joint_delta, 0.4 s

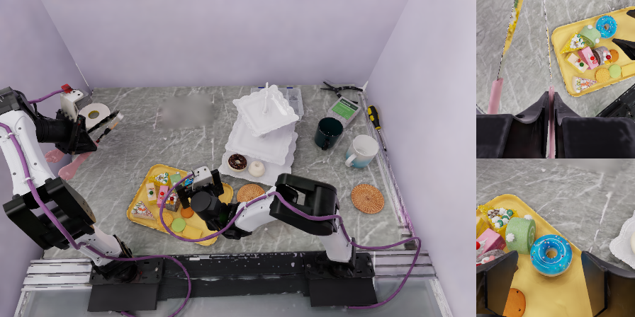R joints 73 117 54 44 47 13, 251 116 79, 88 41 -23, 42 -91 2, 80. L joints 33 89 94 -86 43 63, 279 376 257, 47 -52 -72, -60 -78 17, 5. Camera -192 7 941, 52 -3 -85, -3 -100 2

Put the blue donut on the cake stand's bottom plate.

R493565506575498498501 L500500500500500500495
